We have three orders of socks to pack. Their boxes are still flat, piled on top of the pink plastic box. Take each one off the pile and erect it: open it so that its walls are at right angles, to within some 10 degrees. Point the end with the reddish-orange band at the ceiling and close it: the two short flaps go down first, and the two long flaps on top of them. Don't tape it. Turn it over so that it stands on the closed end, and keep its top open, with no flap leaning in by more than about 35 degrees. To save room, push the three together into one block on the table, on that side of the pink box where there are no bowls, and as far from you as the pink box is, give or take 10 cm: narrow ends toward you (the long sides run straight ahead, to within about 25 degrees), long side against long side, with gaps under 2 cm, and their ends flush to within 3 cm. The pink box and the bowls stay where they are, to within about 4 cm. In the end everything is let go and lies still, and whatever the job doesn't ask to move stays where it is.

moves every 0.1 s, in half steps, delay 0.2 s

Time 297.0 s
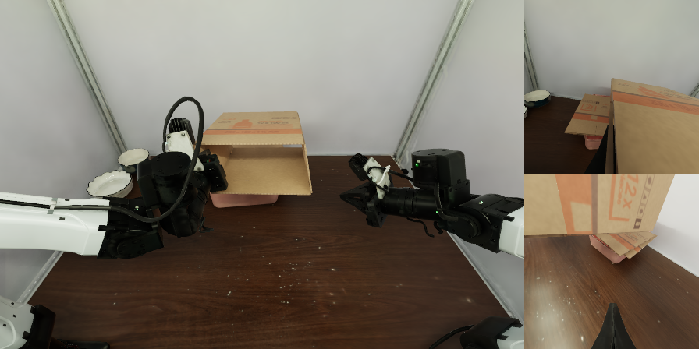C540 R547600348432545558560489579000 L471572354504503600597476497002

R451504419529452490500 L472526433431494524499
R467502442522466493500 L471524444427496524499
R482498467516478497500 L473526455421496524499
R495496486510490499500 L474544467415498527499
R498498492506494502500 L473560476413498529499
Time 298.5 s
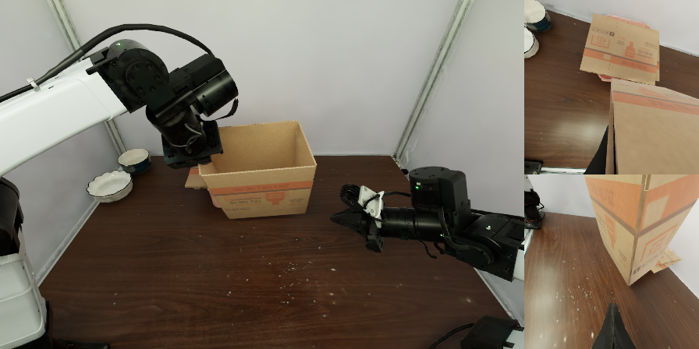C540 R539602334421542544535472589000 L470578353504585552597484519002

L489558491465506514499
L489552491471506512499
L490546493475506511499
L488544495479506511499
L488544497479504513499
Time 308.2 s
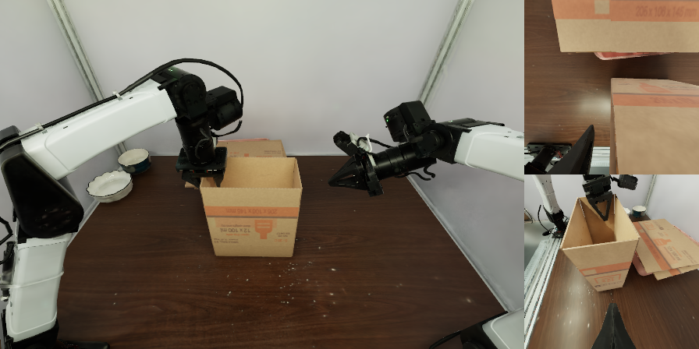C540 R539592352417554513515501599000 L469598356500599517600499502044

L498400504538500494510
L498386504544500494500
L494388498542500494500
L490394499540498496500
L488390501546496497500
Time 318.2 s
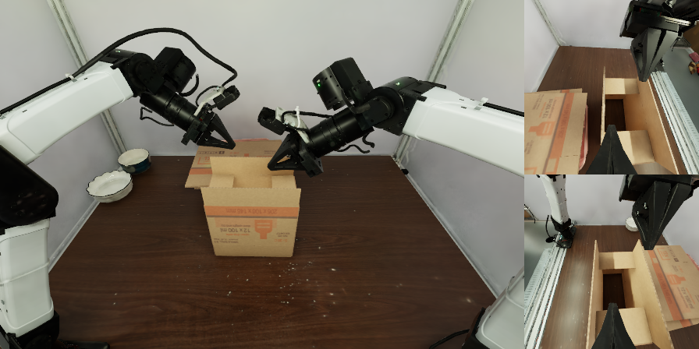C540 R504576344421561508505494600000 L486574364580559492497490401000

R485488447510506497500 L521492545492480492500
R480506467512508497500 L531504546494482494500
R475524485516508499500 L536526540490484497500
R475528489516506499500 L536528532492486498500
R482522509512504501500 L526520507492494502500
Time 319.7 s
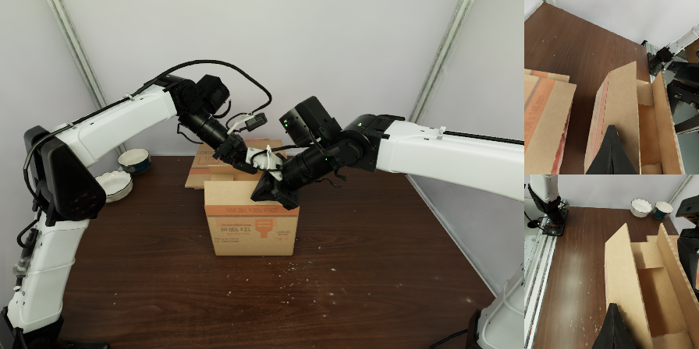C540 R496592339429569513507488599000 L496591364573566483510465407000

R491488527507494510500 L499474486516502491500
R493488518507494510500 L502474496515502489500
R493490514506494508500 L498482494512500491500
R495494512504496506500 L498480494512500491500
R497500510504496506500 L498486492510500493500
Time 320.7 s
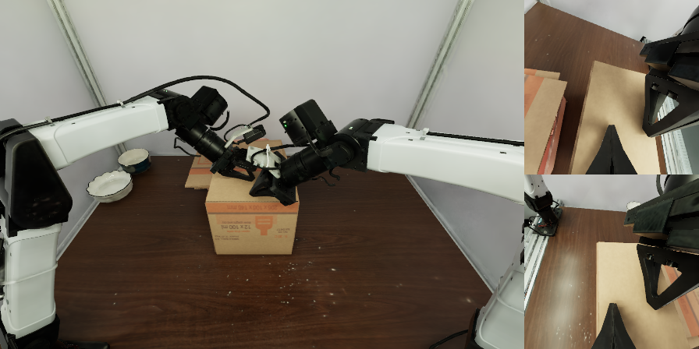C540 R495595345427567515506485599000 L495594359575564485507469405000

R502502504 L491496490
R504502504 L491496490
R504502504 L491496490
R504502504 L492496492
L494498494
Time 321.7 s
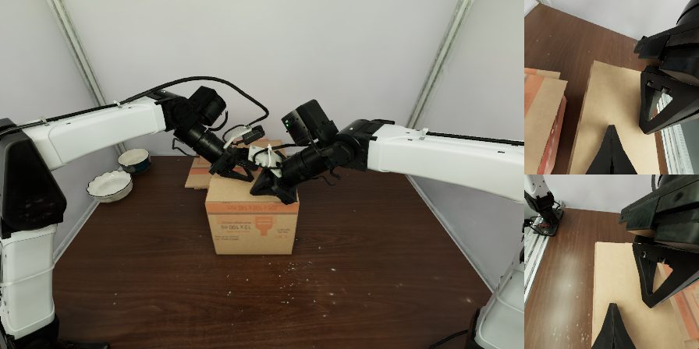C540 R495595346426566514505484599000 L495594358575565486508470405000

hold
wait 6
R500472500 L502468500
R500442500 L502438500
R528434500 L474430501
R558430501 L448444505
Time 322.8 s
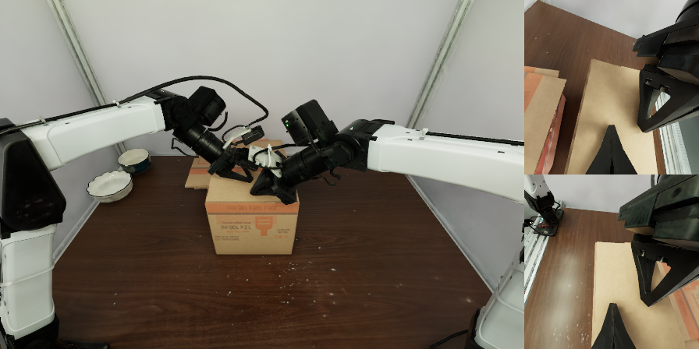C540 R495594346426566514505485599000 L494593357574565485508469405000

R586438497 L418482503
R574442492 L426488504
R565444482495504514540 L430480500493490490540
R555458481483510523540 L439476491489482481540
R557470485474516530540 L441478485482474473540
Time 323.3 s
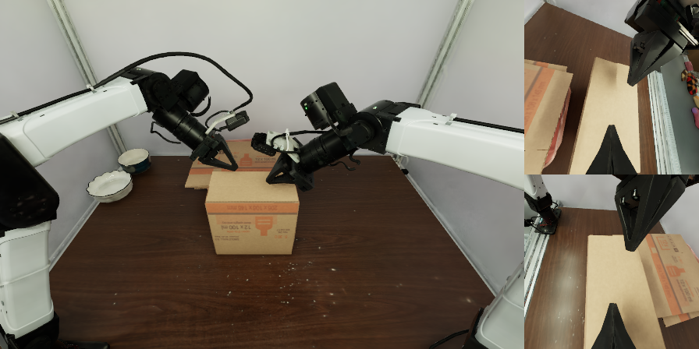C540 R505588349427567516508486599004 L484585358573567487511469406004

R556460497470522538537 L446468501482466465537
R548450501470524542533 L451468513482464461532
R540446498471522546518 L457474516480466459517
R534450496471520546500 L461482516478468459500
R534454496469520546500 L463484516478470459500
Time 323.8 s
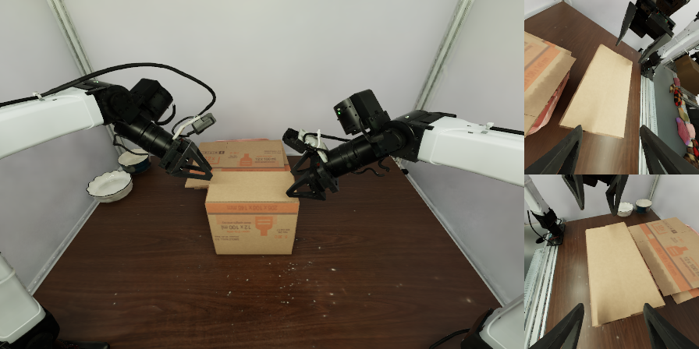C540 R517589349421560514522506597074 L471585352581558492524455414074

R532458498467518546500 L467490514476472457500
R530460498467516546500 L469490514476474457500
R526464499467512546500 L473500514473478455500
R524468499467510546500 L475504515473480455500
R520474497466508544500 L479512515473484455500
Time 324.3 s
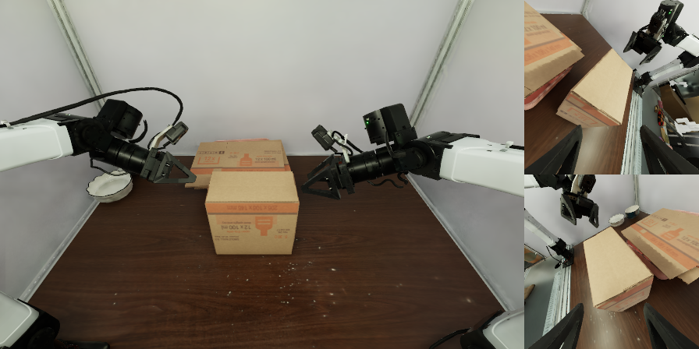C540 R526591350412546515533535588075 L462589351591542501530434431074

R520478497466506544500 L481518515473486455500
R516482497466504542500 L489526515474492457500
R514486497466502542500 L493534514474494457500
R508492500466500540500 L501540516476498461500
R502502500466498536500 L505554520474500463500
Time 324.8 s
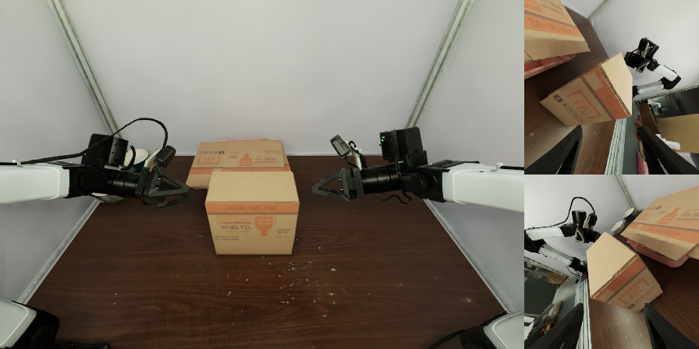C540 R532595350406530513531564571075 L457599349597523505523414454074

R498500502474496530500 L507542520482502471500
R496500502477496525500 L511542517486502473500
R496502502477494525500 L515548513489504477500
R496508500479494523500 L519546509493506478500
R492524500473494522500 L514522505501506484500
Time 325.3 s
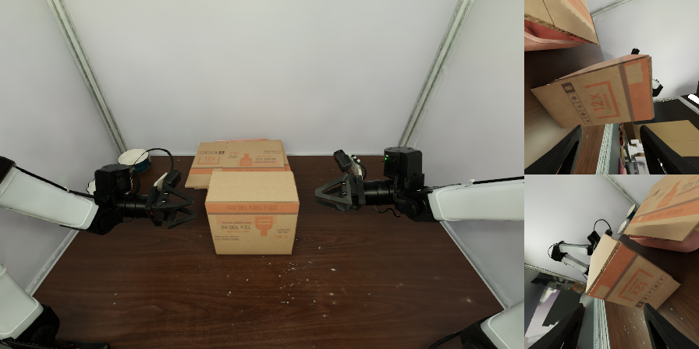C540 R533602350402517509519583553075 L459614350600508504509403476074

R490526501473492522500 L508494502509504487500
R490518501479494519500 L500474502516502491500
R488512501483494517500 L500482502514500493500
R488500499491494515500 L500492502510500495500
R488496501495494512500 L498496502508500498500
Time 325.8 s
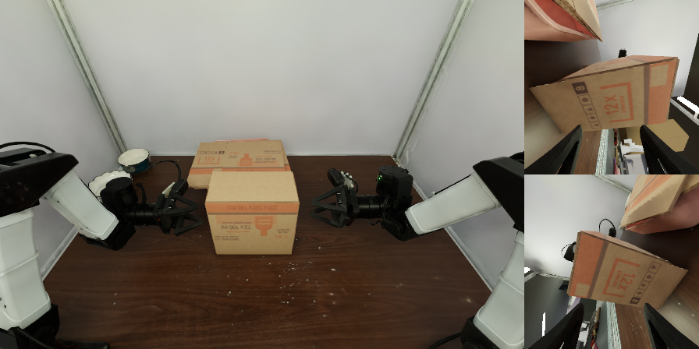C540 R532613350401509504510594532075 L461619351600501502502402482074

R490496501497496510500
R488494499498496508500 L500504502
R488494499498496506500 L500506502
R488496499498496506500 L498504502
R486498499498496506500
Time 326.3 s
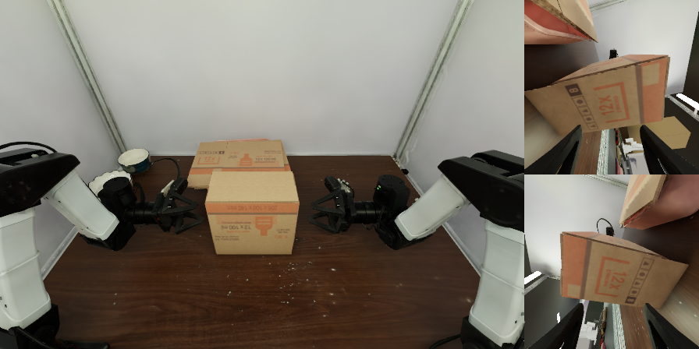C540 R531617351400504503505597524075 L461618351600500502500402478074

R486498501498496506500
R486492501502496504500
R488484503504498504500
R488478505508498504500
R488478505508498504500
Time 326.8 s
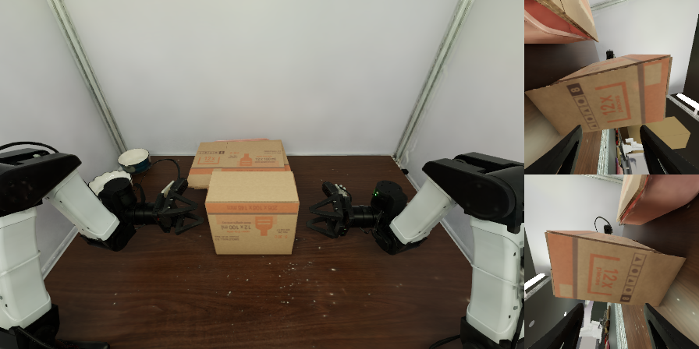C540 R531621350400503501503598519075 L461618351600500502500402478074

R488478505508498504500
R488480505508498504500
R490480507508500504500
R494482508506500504500
R496486508
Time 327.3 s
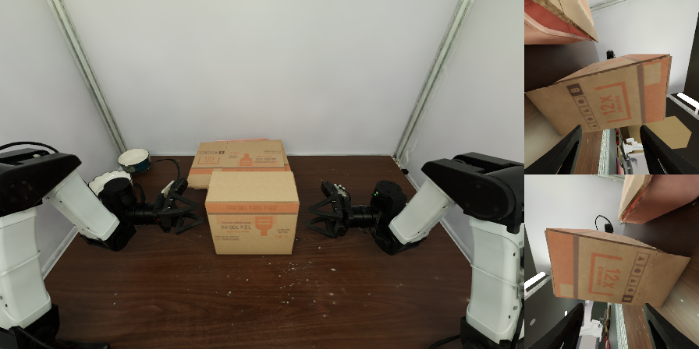C540 R529620349400502500502598520075 L461618351600500502500403477074

R498492506
R500496504
hold
hold
hold
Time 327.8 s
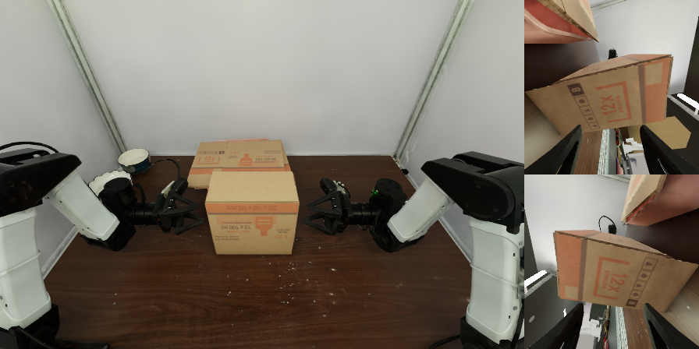C540 R529618350400501499501598522075 L461618351600500502500402478074

R485502517500494500500 L514500501500492500500
R474502530500488500500 L524502503500486500500
R466504536500484498500 L530502502500482500500
R465516518492486496500 L538498502502486498500
R468524500488490495500 L536494506504490498500
R471528490488494495500 L533492510504492498500
R479526491488498495500 L525494511502494498500
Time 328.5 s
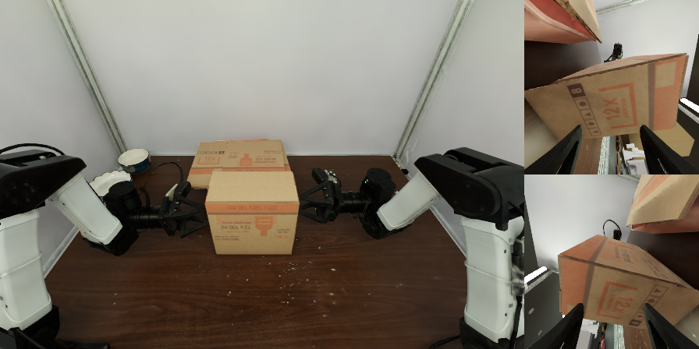C540 R524615356400499495498596527075 L465619350600501506502402479074

R484522499490500497500 L523494511
R486520503492502496500 L525494513
R482518505494502496500 L527494513
R478518503494502496500 L529494510
R474518503494502496500 L535496508
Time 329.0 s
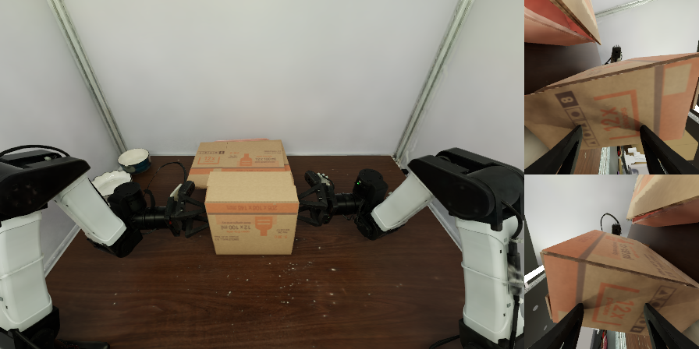C540 R520616354400500491498597525075 L468619351600501509503402479074

R474518501494502496500 L534496502
R476518501494504496500 L534496498
R476520499492504496500 L534496492502508498500
R476520499492502496500 L533496490502510498500
R476520499492502496500 L533496488502510498500
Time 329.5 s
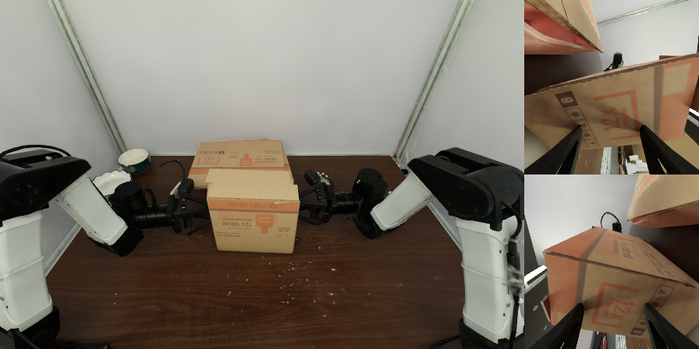C540 R520616355400500491498597525075 L468619354599501514504402479074

R476520499492504496500 L533496488502510498500
R476520499494502496500 L533496488502510498500
R476520499494502496500 L533496488502510498500
R476520499494502496500 L533496488502510498500
R476490497492502496500 L533466486502510498500
R476460493494502496500 L533436484502510498500
R475430491494504496500 L533406480502510498500
R475404489 L533384478504510498500
R475430489536502502500 L533410480544510502500
R474470493572502504500 L533452484579510508500
R474510497602504504500 L531488486611508512500
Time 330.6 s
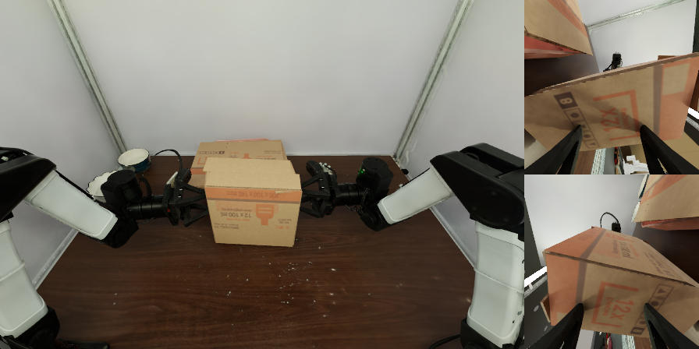C540 R520604354400500491497596527075 L468607353599500514504403476074

R474518497621504507500 L531500486629508515500
R474516495633504509500 L533496484641510516500
R474512497639504510500 L533496482649512516500
R474512495643504510500 L533496482651512517500
R472510496645504512500 L533496482653512517500
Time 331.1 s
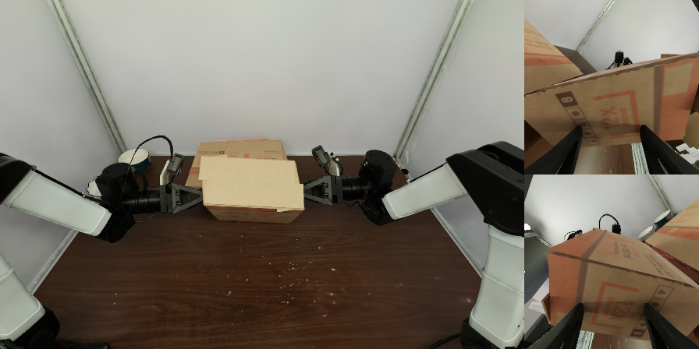C540 R521602354400500491493562578075 L468604354599500515512435425074

R472510498647504512500 L533496484653510517500
R472510500647504512500 L533494484653510515500
R472510500649506512500 L533492486653510515500
R472508500647506514500 L533492488653510515500
R472506500649506514500 L533492488653508515500
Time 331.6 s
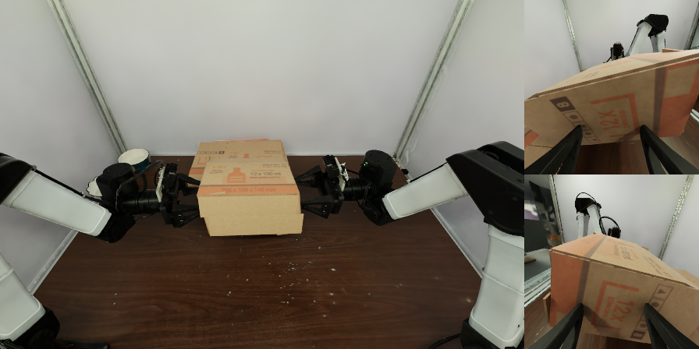C540 R521602354400500490490482598075 L468604353599501513512516402074

R472506502649506514500 L533490486653510513500
R472506502651506513500 L533488484653512515500
R472504502651506513500 L535488480653514515500
R472504502651506515500 L535490476653516515500
R472500502653506515500 L534492472651518517500
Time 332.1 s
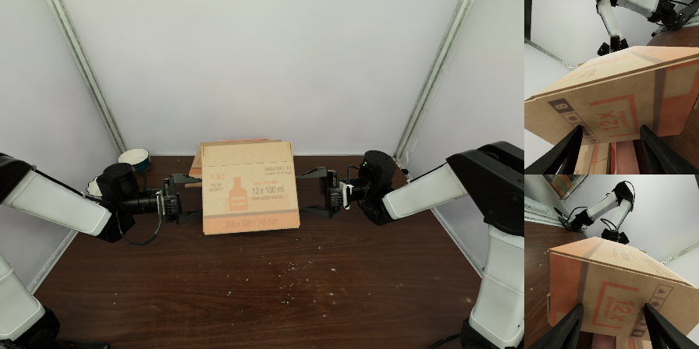C540 R521603354401500489494414550075 L467604355599502516507586450074

R472500502613506512500 L536494468611518514500
R472498500573504508500 L536502466569520510500
R472498498538504504500 L536508466530520506500
R472498496520502503500 L536512466510520505500
R471498492512500501500 L536514468500518504500
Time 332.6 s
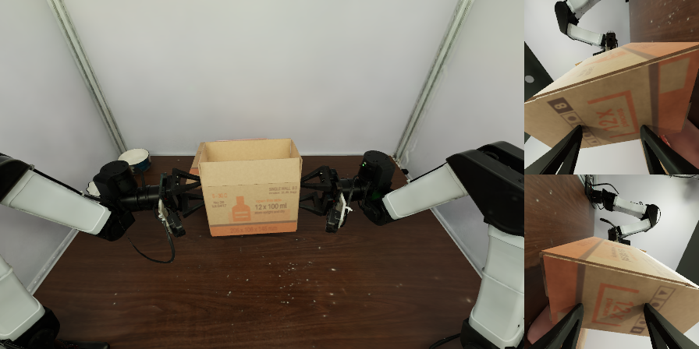C540 R521603355400500491501401485075 L467601355598499518497598520074

R471498490508498502500 L536514472496516504500
R473498485506496502500 L535514474494514504500
R473498482504494502500 L535516476492512504500
R473496480504492502500 L533514480490512505500
R473496478504490502500 L533514482490510503500
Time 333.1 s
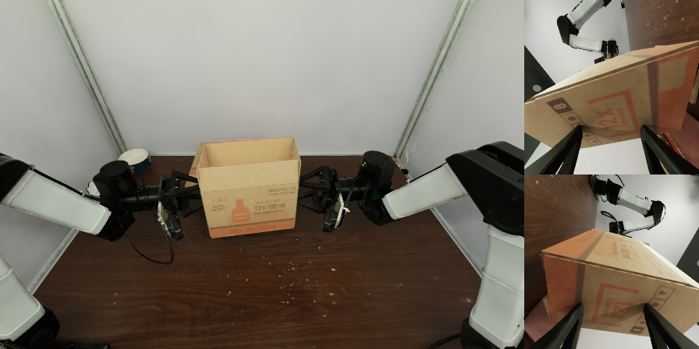C540 R521604357400501496500402480075 L468601354599499514497596527074

R473496476504490502500 L531514484488510503500
R472496474504488502500 L531514484488508503500
R472496474504488502500 L531516486488508505500
R472496472504486502500 L529516488488506505500
R472496472504486502500 L529516488488506503500
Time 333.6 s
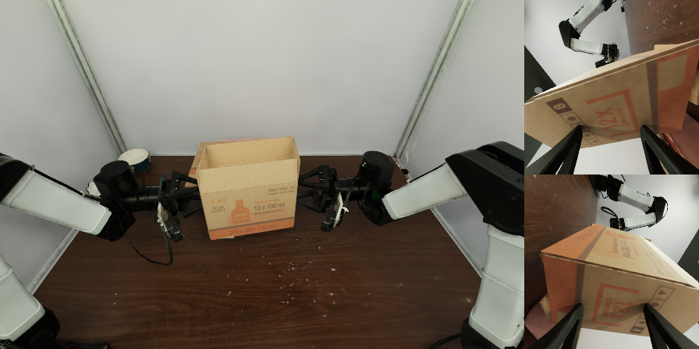C540 R521604358400501498500402480075 L468601352599499512498596527074

R472526472506486502500 L529540488490506503500
R472556472508486502500 L529566488492506502500
R472566472508486500500 L529578488492506504500
R472580468508486500500 L529590484492506504500
R472582460510486501500 L527584482498506502500
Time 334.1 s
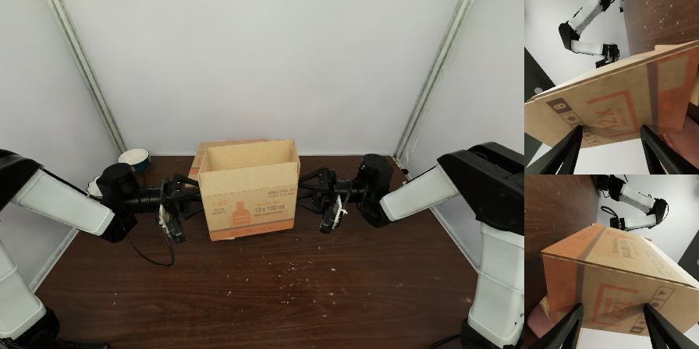C540 R521608359400500498500402479075 L468605353599500511497596527074

R472574458510486501500 L527572482500506500500
R471566456508486502500 L527564480498506500500
R471548454506486502500 L527544482500506500500
R471534454506486502500 L527530482500506500500
R471532456504486500500 L527528482498506500500
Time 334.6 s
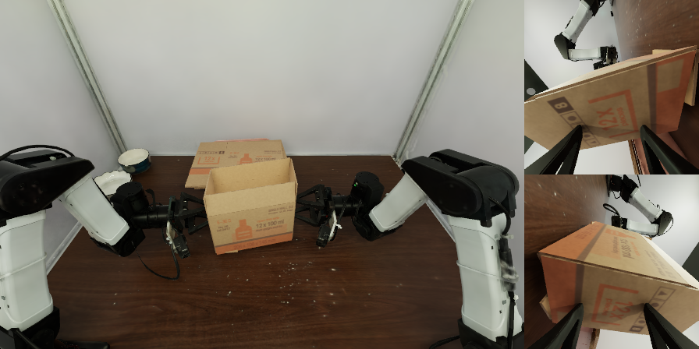C540 R521621360400501498500403477075 L468619353599502511495596526074

R496522458502486500500 L501522482496506502500
R520518461500486498500 L477516479496506502500
R548510463500486498500 L449508477494506502500
R577508472496488498500 L423500482496504500500
R569504482496494498500 L437492490
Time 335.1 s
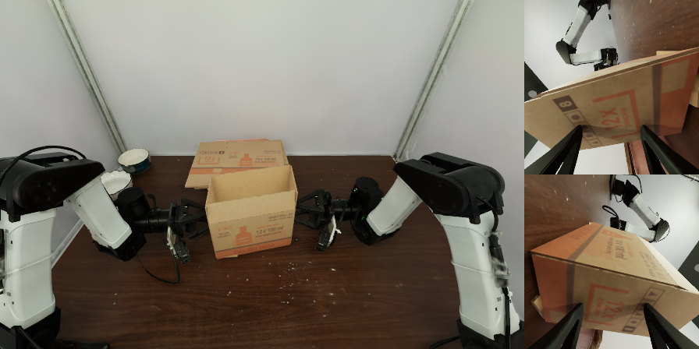C540 R521624358400500495502404472075 L468623351599502510495596527074

R551486487482500497485 L467484480486502499460
R525472481464504494485 L494484468474500497460
R511462477450506493490 L502486462458496498460
R509464483437510492500 L502492468448490497464
R509478489429514490500 L505498474442486497470
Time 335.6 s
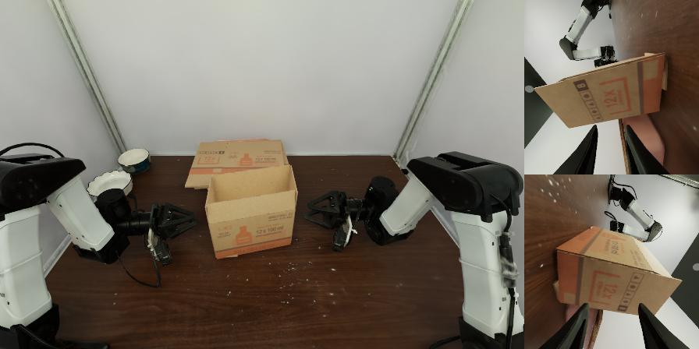C540 R530621357400500495502403475061 L457622349599503513494597522033

R510490493423518486500 L503500478438482498490
R510494495421520486500 L503500480436480498500
R510494495421520486500 L501500482436480498500
R510498495419522487500 L501502482436478498500
R508504494417522487500 L501506480434478498500
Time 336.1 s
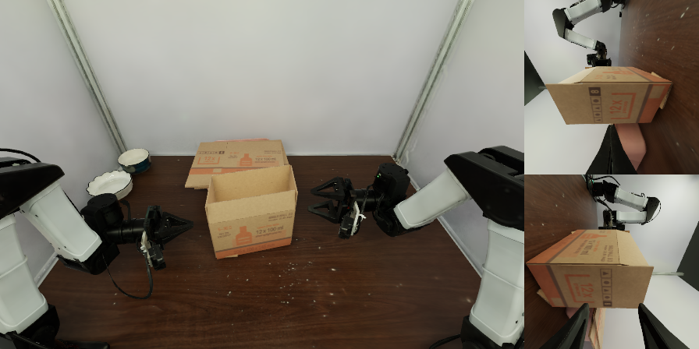C540 R531610356400502501498400502061 L457619344598506519495600494000

R508508492417522487500 L501510478434476498500
R508510492419522487500 L501510480434476496500
R508510492419524487500 L499512480434474496500
R508510494421524486500 L499514480434474496500
R506504496423526486500 L499514480434472496500
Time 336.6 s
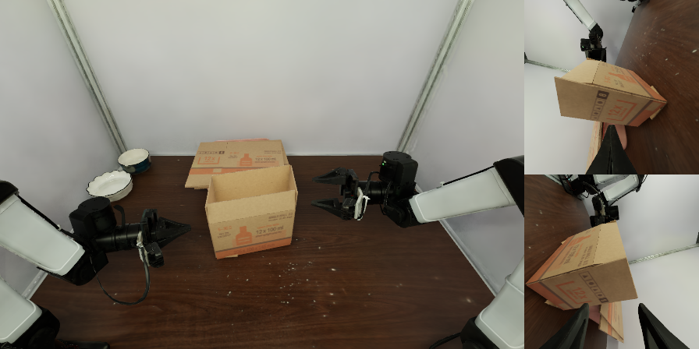C540 R532603357401508511496406535061 L457617340595511528499594465000

R504500500425526488500 L499514480434470496500
R504496502427526488500 L499520478432470496500
R504494502429528488500 L497522478432468496500
R504496500431528488500 L495526478432466496500
R504498498431528488500 L495530478432464498500
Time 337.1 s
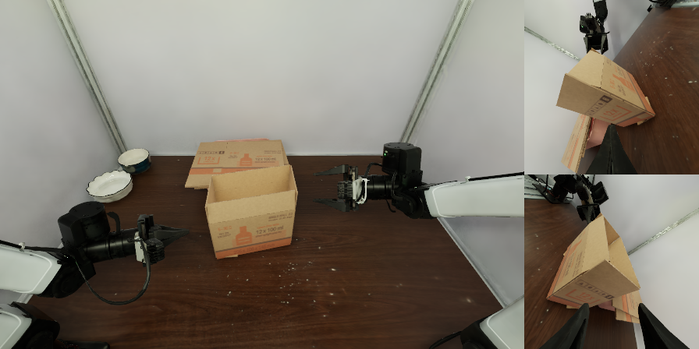C540 R532600357404519520499425566061 L457615335592516536509580441000

R504500498431530488500 L493530478434462498500
R506500498433532488500 L493532480434462498500
R506500498433532488500 L491532480436458496500
R506498496435534488500 L491528484438456496500
R506498496437534488500 L493518484442454493500
